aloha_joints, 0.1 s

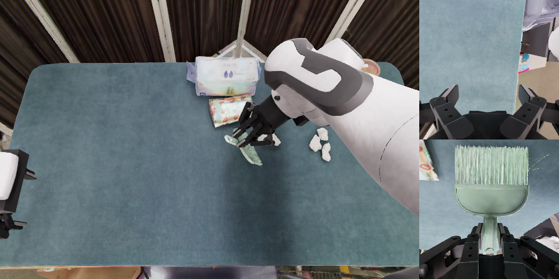R joints -3 16 5 -120 38 113 3, 503 -108 168, -25 58 -77, -93 -37 3, 21. L joints 7 -42 8 -154 5 111 53, 310 338 305, -2 -1 -100, -100 -4 2, 85. Camera 225 -22 843, 38 0 -93, 1 -100 1
[0.121, -0.729, 0.142, -2.681, 0.095, 1.938, 0.932, 1.00, -0.056, 0.272, 0.089, -2.099, 0.670, 1.979, 0.058, 0.24]

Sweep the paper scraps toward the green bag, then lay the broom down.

[0.121, -0.729, 0.142, -2.681, 0.095, 1.938, 0.932, 1.00, -0.090, 0.409, 0.098, -2.016, 0.724, 1.975, -0.038, 0.00]
